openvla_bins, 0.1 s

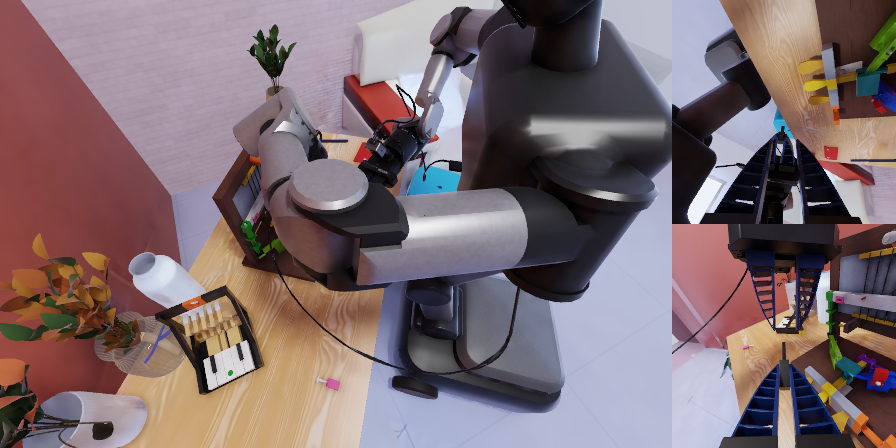R 55 -66 758, -63 74 -24, -71 -43 55, 12. L 8 -67 703, 41 40 82, -79 -31 54, 29. Camera 796, -1 -56 -83

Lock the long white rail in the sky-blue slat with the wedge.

128 128 128 128 128 128 0 129 128 128 126 127 133 73
